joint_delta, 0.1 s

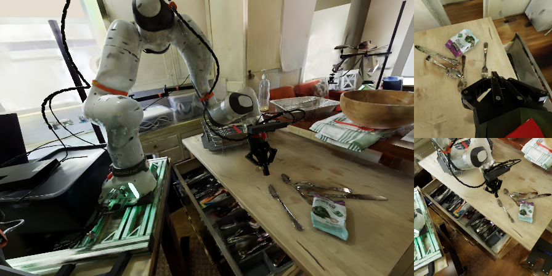R joints 51 30 -49 -134 -29 152 -63, 518 -84 97, 6 -57 -82, -100 -9 -1, 0. Camera 277 -549 500, 6 90 -43, 99 -11 -11

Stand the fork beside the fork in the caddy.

R491505503503503505494535
